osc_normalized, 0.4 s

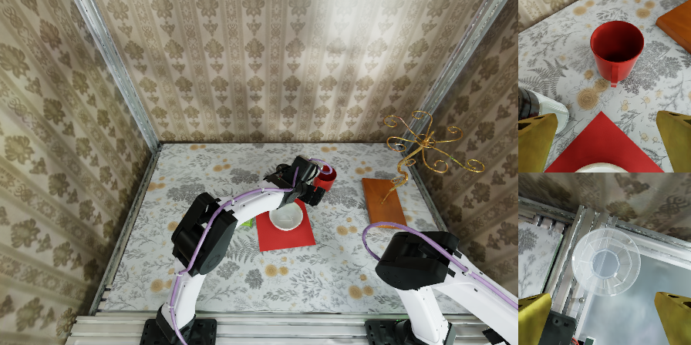R -57 -480 137, 15 -48 -87, -95 -32 2, 92. L 426 -74 125, 57 -44 -69, -62 -78 -2, 88. Camera -70 77 811, 63 2 -78, 1 -100 -1

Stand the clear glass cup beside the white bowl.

[-0.001, 0.002, 0.000, 0.015, -0.008, -0.006, -1.00, 0.166, 0.468, 0.076, 0.003, -0.004, 0.081, -1.00]
